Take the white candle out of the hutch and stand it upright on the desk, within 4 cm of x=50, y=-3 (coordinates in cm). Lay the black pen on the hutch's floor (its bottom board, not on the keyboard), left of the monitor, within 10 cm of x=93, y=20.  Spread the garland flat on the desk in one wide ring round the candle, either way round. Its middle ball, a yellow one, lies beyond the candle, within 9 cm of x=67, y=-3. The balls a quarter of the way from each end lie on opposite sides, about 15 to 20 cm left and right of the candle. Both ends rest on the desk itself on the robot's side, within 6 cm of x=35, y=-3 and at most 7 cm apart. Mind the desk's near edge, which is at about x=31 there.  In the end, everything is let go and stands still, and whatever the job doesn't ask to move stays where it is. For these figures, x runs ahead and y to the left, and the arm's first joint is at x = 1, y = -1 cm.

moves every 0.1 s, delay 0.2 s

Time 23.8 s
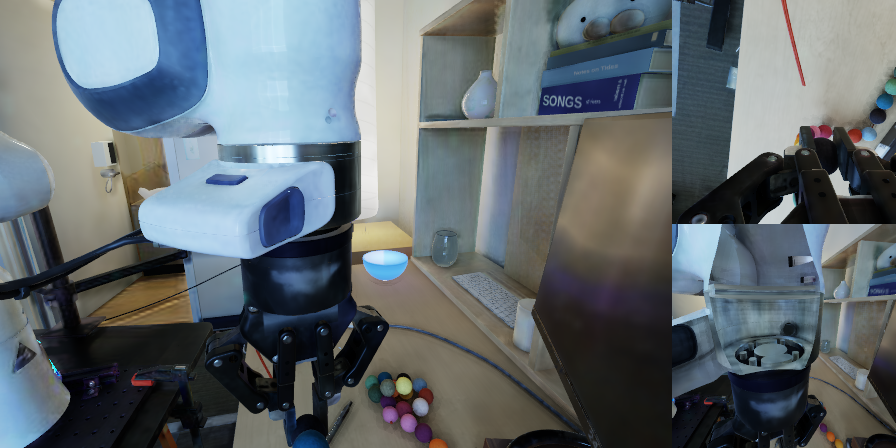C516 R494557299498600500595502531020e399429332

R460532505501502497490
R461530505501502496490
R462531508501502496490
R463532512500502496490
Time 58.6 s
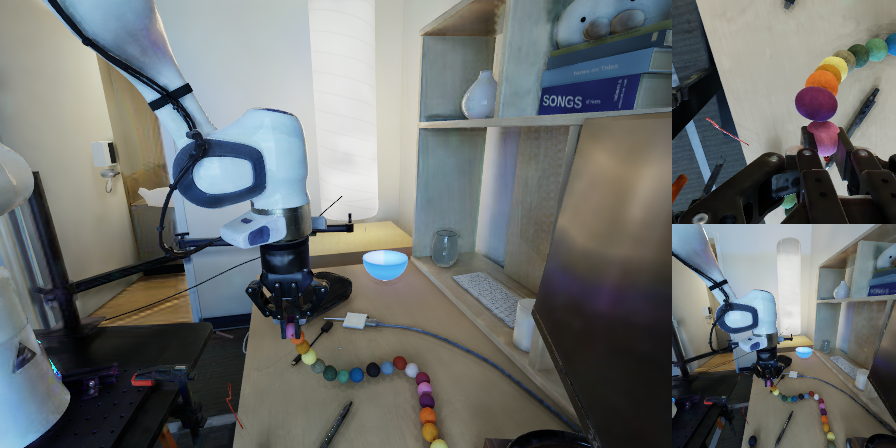C516 R481581364500600500600500494018e406431342

R483527499
R482530492
R483532487
R487527488
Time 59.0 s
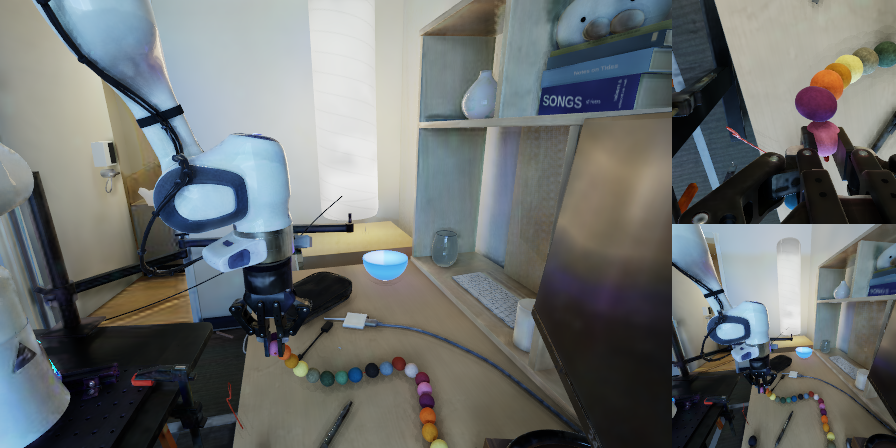C516 R474588364499600500600501493018e409432342

R488530483
R490532480
R493527483
R496529481
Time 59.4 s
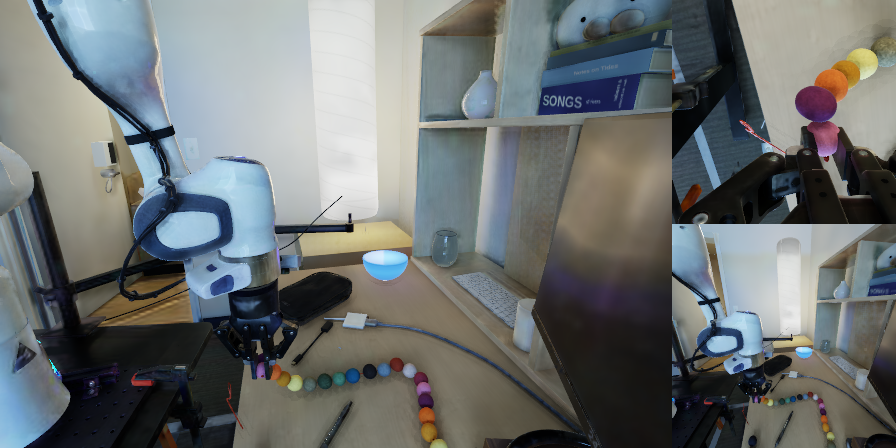C516 R469596359500600500600500493018e415434342

R499529482
R501527483
R504526485
R507524488
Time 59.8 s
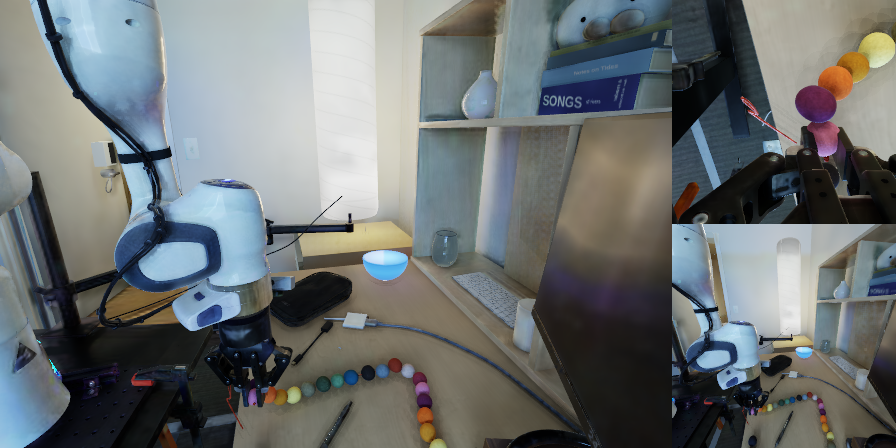C516 R467602352500600500600500492018e422437341

R510521490
R512519491
R512517492
R511514494
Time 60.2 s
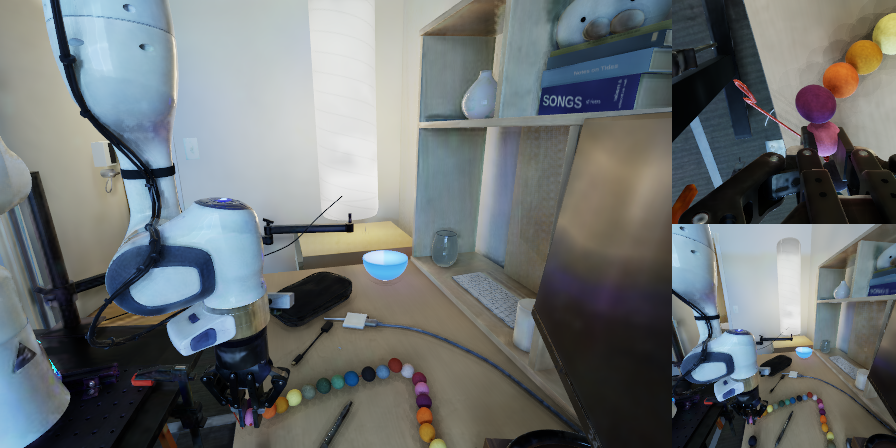C516 R467608348499600501600501490018e429441340

R510513494
R510513494
R510513493
R510513494
